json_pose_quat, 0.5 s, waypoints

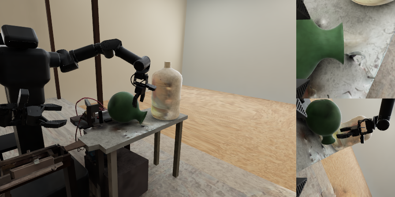R 371 82 245, 9 97 -20, 92 -16 -35, 108. L 311 629 158, -25 5 -97, 35 -93 -14, 108. Camera 1243 -222 571, -67 69 -27, 72 70 2
{"right": {"position": [0.371, 0.082, 0.245], "rotation": [0.502, -0.658, -0.411, -0.382], "gripper": 0.108}, "left": {"position": [0.311, 0.629, 0.158], "rotation": [0.049, -0.974, -0.187, 0.121], "gripper": 0.108}}

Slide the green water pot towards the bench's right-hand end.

{"right": {"position": [0.370, 0.087, 0.245], "rotation": [0.509, -0.651, -0.415, -0.381]}, "left": {"position": [0.305, 0.654, 0.084], "rotation": [0.087, -0.970, -0.185, 0.129]}}
